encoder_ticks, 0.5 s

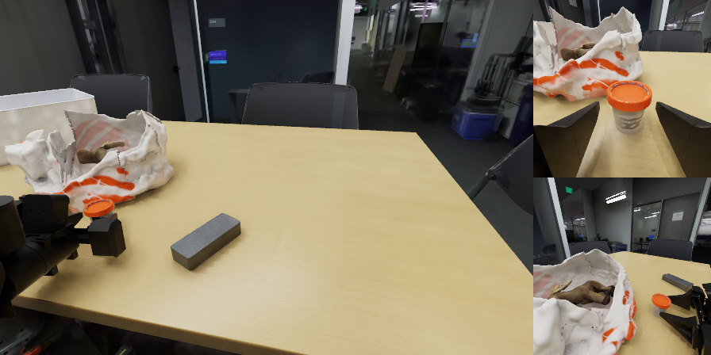R joints 33 99 14 76 1 0, 319 205 37, 83 53 -16, 54 -84 0, 66. Camera 170 -320 339, 71 54 -45, 60 -80 -2
2423,3174,2207,2908,2054,2045,66

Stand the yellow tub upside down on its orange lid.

2423,3234,2240,2936,2055,2044,61
